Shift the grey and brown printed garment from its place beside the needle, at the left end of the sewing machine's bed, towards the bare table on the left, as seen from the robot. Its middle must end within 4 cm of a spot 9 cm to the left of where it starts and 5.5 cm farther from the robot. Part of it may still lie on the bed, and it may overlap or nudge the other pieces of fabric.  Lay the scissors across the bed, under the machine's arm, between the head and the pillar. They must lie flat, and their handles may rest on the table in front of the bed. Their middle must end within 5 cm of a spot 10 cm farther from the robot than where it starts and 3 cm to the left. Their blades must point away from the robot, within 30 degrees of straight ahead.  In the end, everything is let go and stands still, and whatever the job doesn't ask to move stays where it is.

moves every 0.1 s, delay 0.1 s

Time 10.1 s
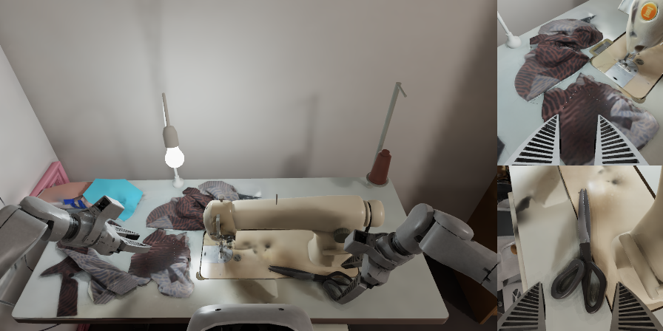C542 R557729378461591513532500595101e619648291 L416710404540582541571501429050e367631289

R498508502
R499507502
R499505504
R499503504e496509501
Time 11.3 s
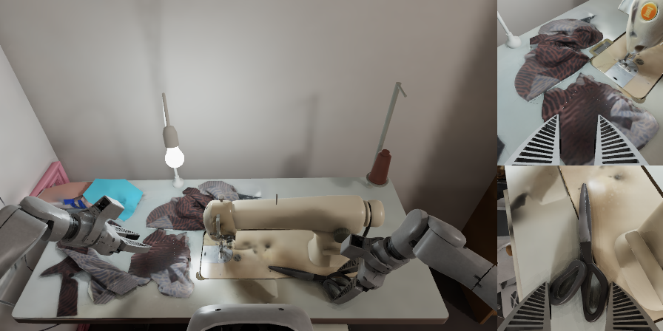C542 R556733378461591513532500595084e617654290 L416710404540582541571501429050e367631289

R499489497
R497488493
R498493494
R499499496
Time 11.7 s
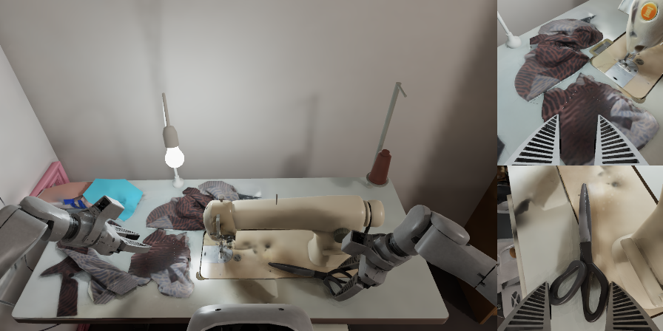C542 R556728378461591514532499595084e617653290 L416710404540582541571501429050e367631289

R499500498
R499500498
hold
hold
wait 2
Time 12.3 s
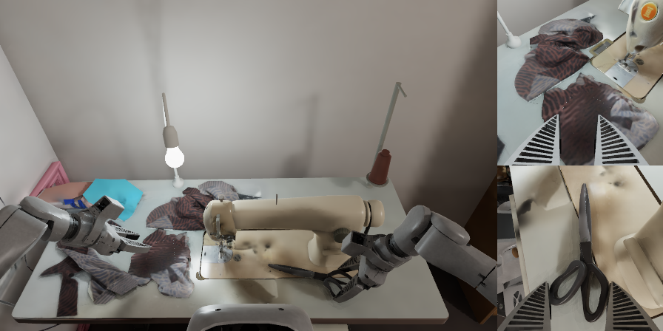C542 R556728377461591513532500595084e617653290 L416710404540582541571501429050e367631289

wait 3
R491499501500508500490
R482499502500516500490
R478499502500517500490
R479497503501516501490
R484496505502512501490
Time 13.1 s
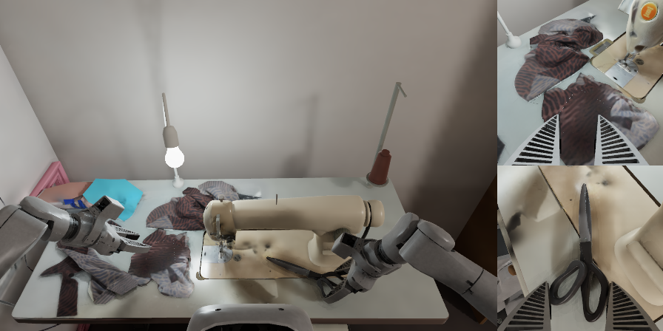C542 R550729377465592520551500586084e614659292 L416710404540582541571501429050e367631289

R488498502501507501490
R492499503500505500490
R500498507501506498490e512478513
R502497510502507498490
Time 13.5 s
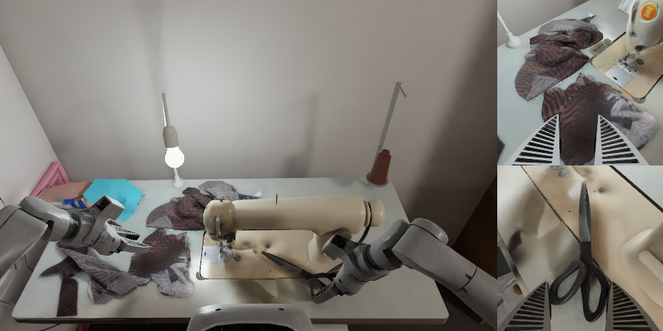C542 R544728376466591523560502580084e612661295 L416710404540582541571501429050e367631289

R500498509502507499490
R497499507501507499490
R496500506501508499490e501494510
R497497510502509499490
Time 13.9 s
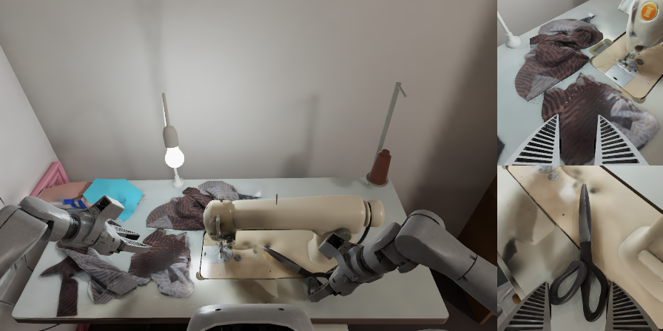C542 R542729376469591526567502574084e614657299 L416710404540582541571501429050e367631289

R495497511502509500490
R492499508501509500490e499499508
R491499507501510500490e504491509
R494494516503514499490
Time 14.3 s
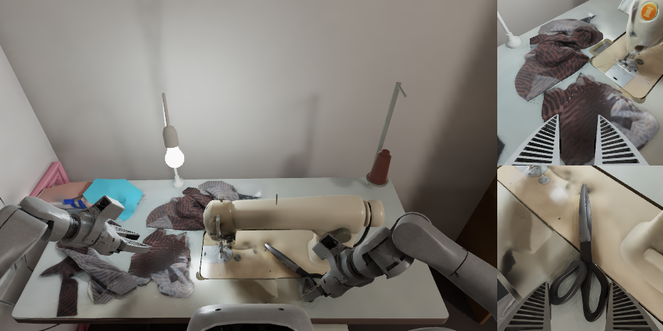C542 R538729377473592529576502565084e612658302 L416710404540582541571501429050e367631289

R491496515502516500490
R489495515502515501490e498498512
R489496513502513500490e503489514
R495494514502511500490
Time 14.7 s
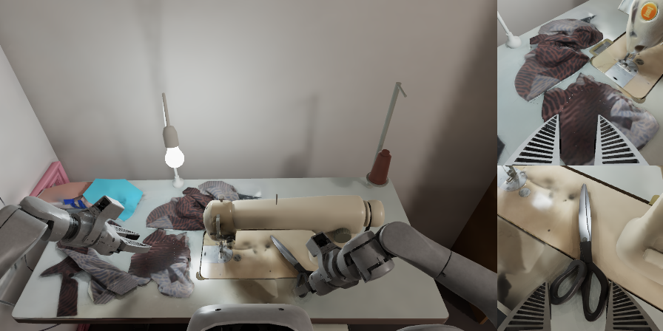C542 R534730379480592534587501549084e612657305 L416710404540582541571501429050e367631289

R497490517503509500490
R499493513502507500490
R500485521505506500490
R499492513503505500490
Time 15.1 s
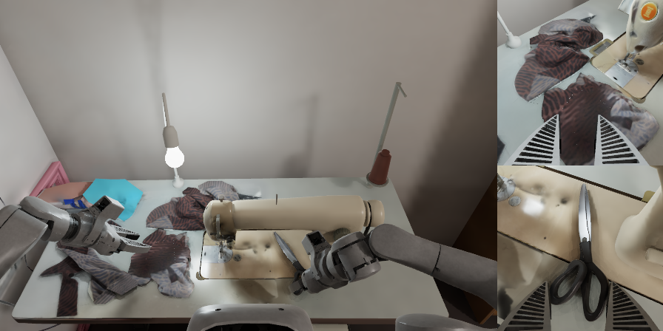C542 R532730380484592535592501539083e615649310 L416710404540582541571501429050e367631289

R500490517504504500490
R500491516504504499490
R499495511502504499490e502480513
R499485522505505500490
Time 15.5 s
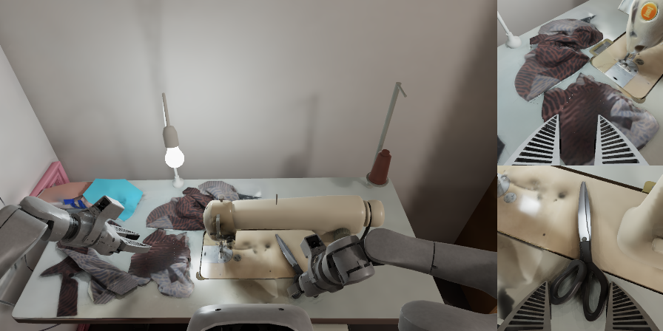C542 R532732379486593535594501534083e616643314 L416710404540582541571501429050e367631289

R498487520505505500490
R497490516504504500490
R496487520504504500490
R496492516503506500490
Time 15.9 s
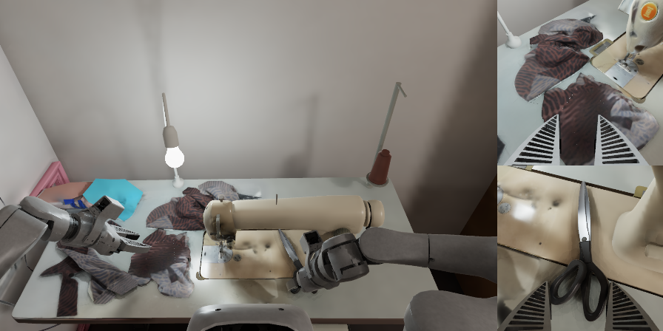C542 R531731381489592537596500529083e616635319 L416710404540582541571501429050e367631289

R496492517503507500490
R496491520504506501490
R497495518504505500490
R499503509501504500490e493488515
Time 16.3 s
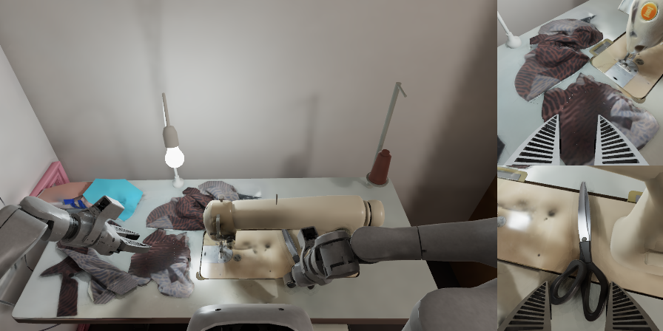C542 R530730384491592539598500521083e615628326 L416710404540582541571501429050e367631289

R497498513502504500490
R498500511502504500490
R500502506
R502502504
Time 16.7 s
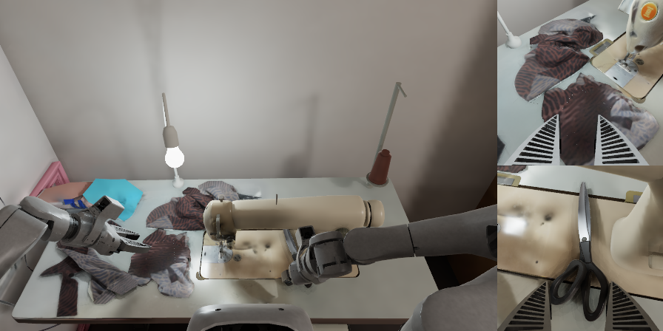C542 R529731387493591540599501516083e613625330 L416710404540582541571501429050e367631289

R502504504e496487509
R502503503e496487508
R500497507
R501498505
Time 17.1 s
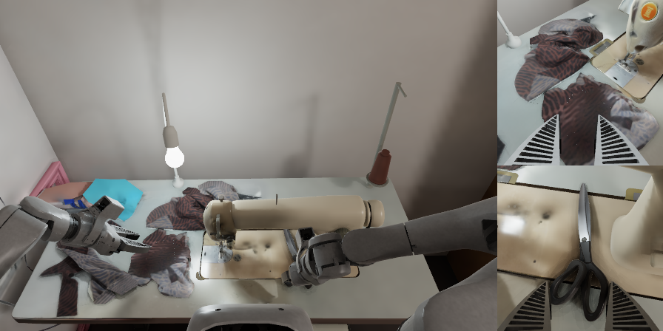C542 R529732387493591540599500516083e612622332 L416710404540582541571501429050e367631289

R501499503
R501500503
R501500503
R501500502
hold
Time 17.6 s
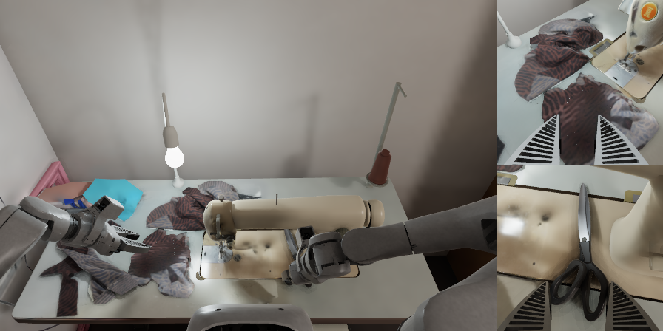C542 R529732387494591540599500516083e612622333 L416710404540582541571501429050e367631289

hold
hold
R500500501500500500524
R500500501500500500524
R500500500500500500522
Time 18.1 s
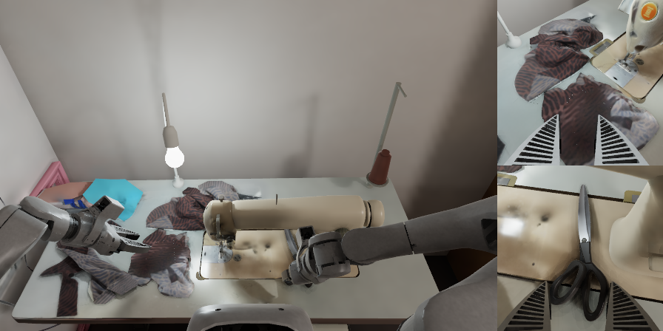C542 R529732388494591541599500515093e612622333 L416710404540582541571501429050e367631289

hold
hold
hold
hold
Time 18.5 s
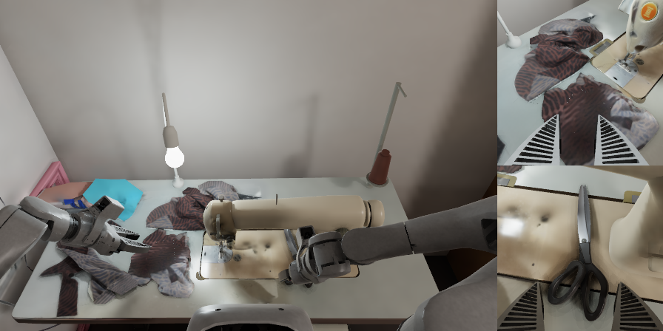C542 R529732388494591541599500515105e612622332 L416710404540582541571501429050e367631289

R501489494
R501479489
R504473484500499500500
R505471482501497500500e509473487
R505462481504493500500e515475473
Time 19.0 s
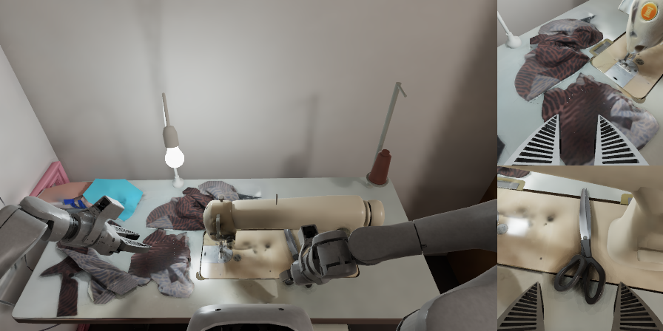C542 R530725382493591540599500517105e615618328 L416710404540582541571501429050e367631289

R502452482507490501500
R501469489504494501500
R501488500
hold
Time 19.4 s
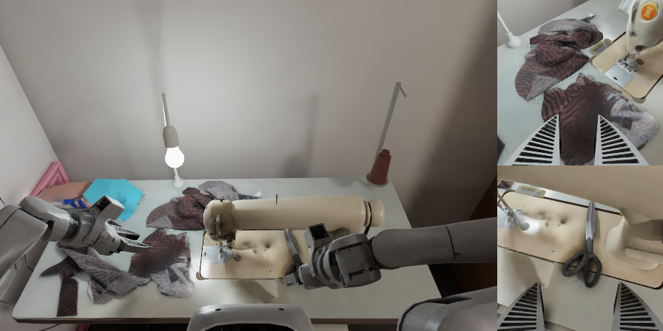C542 R531712376488589544597500525105e620613317 L416710404540582541571501429050e367631289

R501501498
R501501498
hold
hold
hold
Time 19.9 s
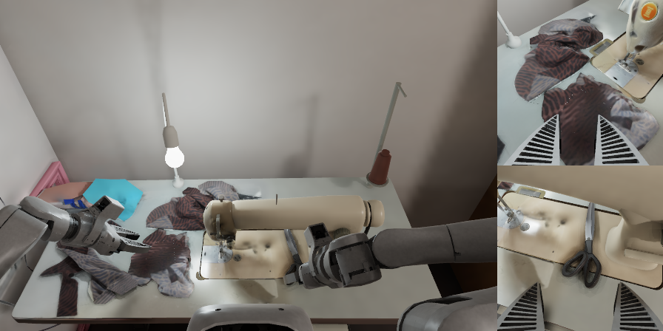C542 R531712376488589544597500526105e620613317 L416710404540582541571501429050e367631289

hold
hold
hold
hold
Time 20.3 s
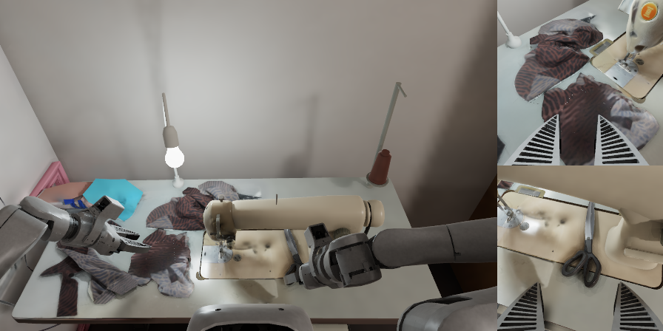C542 R531712376488589544597500525105e620613317 L416710404540582541571501429050e367631289

hold
hold
hold
hold
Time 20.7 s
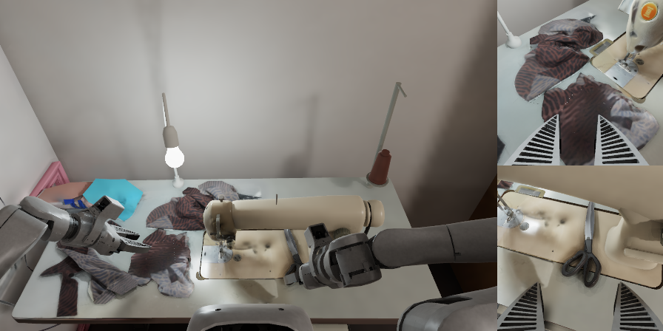C542 R531712376488589544597500525105e620613317 L416710404540582541571501429050e367631289

hold
hold
hold
hold
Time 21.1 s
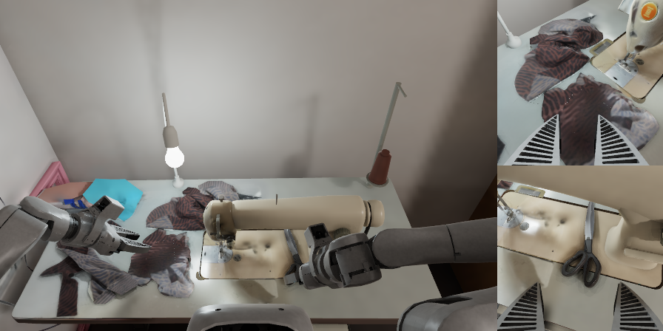C542 R531712376488589544597500525105e620613317 L416710404540582541571501429050e367631289

done
